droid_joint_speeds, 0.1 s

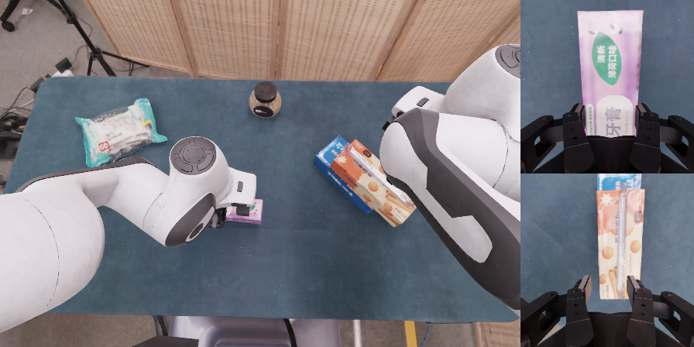R joints -9 -4 5 -131 0 127 -96, 501 -280 237, -1 0 -100, 73 -68 -1, 42. L joints 30 10 -47 -147 14 155 17, 428 100 82, 1 -3 -100, -100 1 -1, 48. Camera 241 -5 842, 35 3 -94, 9 -100 0

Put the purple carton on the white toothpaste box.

[0.00, 0.00, 0.00, 0.00, 0.00, 0.00, 0.00, 0.50, 0.09, -0.42, 0.10, -0.10, -0.68, -0.14, 0.60, 0.90]
